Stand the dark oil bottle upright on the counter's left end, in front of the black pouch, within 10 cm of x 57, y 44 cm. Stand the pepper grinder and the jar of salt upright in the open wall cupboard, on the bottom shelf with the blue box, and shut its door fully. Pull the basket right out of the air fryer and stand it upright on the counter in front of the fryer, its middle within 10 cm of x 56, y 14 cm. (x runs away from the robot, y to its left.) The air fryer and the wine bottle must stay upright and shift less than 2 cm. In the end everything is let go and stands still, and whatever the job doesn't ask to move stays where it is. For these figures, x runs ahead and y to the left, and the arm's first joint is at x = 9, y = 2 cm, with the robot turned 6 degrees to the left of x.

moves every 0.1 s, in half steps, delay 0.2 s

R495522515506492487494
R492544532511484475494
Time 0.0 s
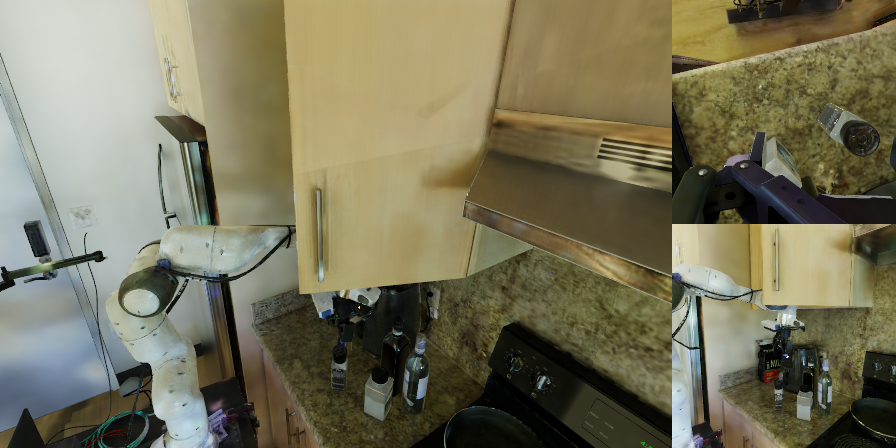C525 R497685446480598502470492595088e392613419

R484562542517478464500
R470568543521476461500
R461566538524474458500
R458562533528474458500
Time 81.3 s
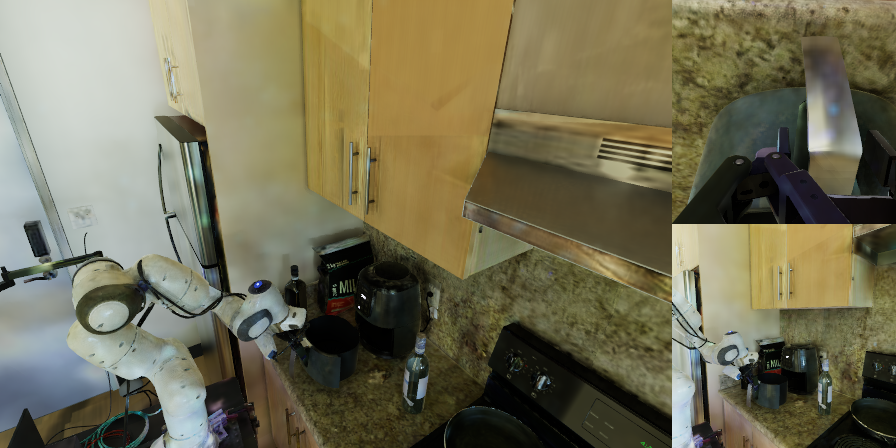C525 R466736481527595518445500583066e371616407

R493514493
R495506497
hold
hold
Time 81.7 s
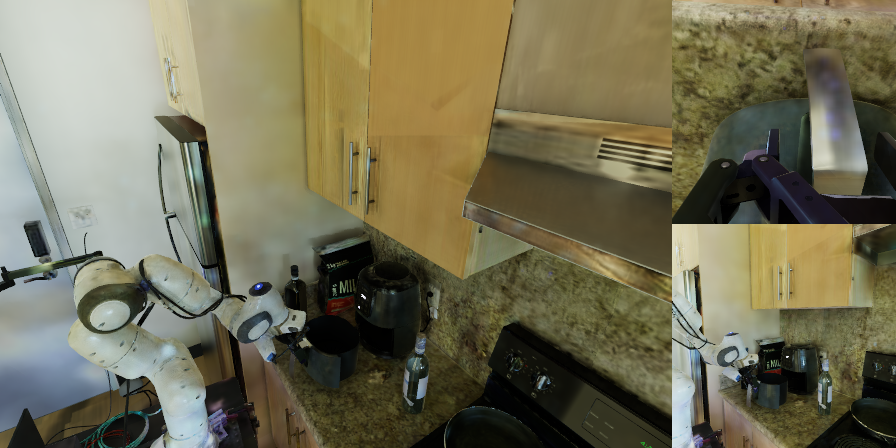C525 R465738479525595516445500584070e371616407

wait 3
R498452502
R498404502
R496360501
R494332501
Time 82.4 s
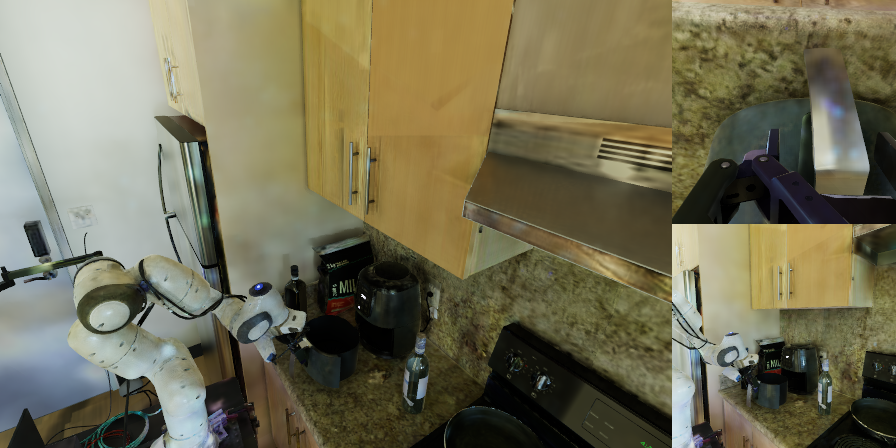C525 R465735479525595517446500584070e368617405

R491370498
R489420494
R488468492
R490492492496498503500
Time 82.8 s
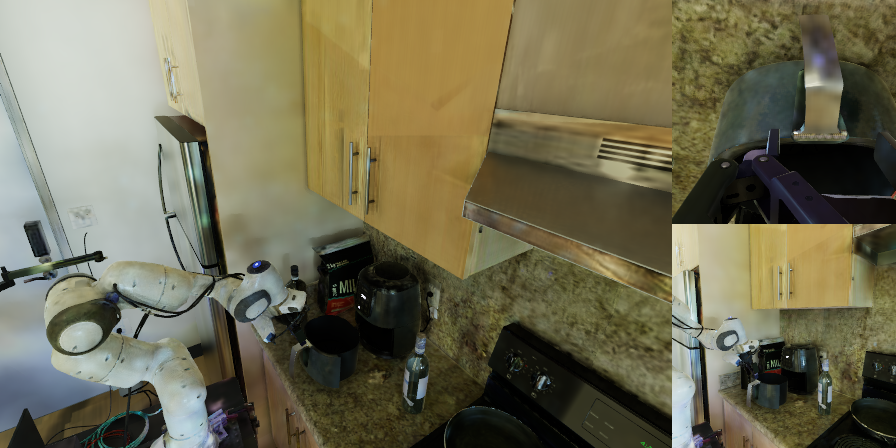C525 R466715480527595518446499584070e360622397

R491498494495498503500
R493496497
R498494498
R500492500
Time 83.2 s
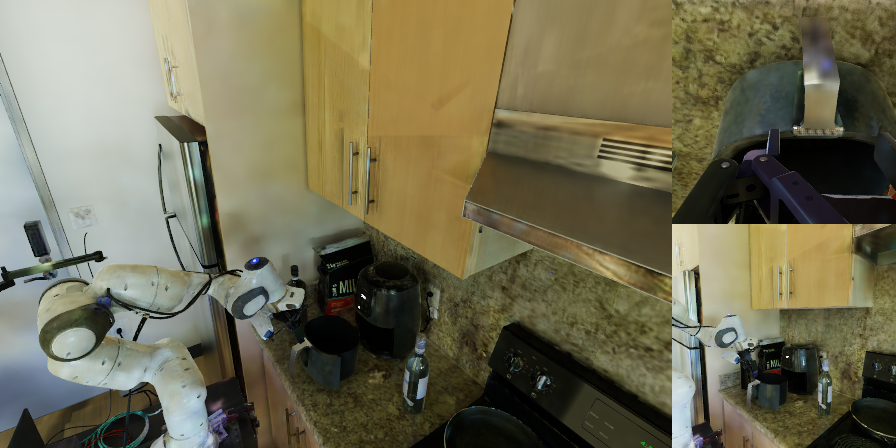C525 R464715479526595517446500584070e358623396

R502494500
hold
hold
hold
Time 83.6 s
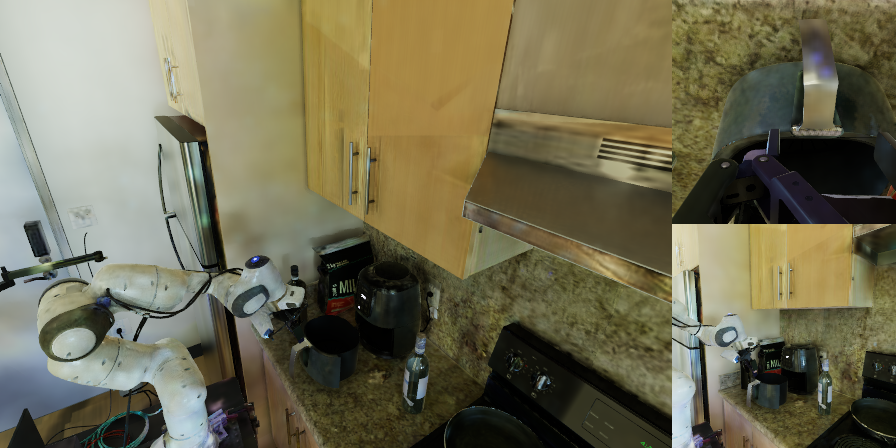C525 R465714480525595517445500584070e358623395

hold
hold
hold
hold
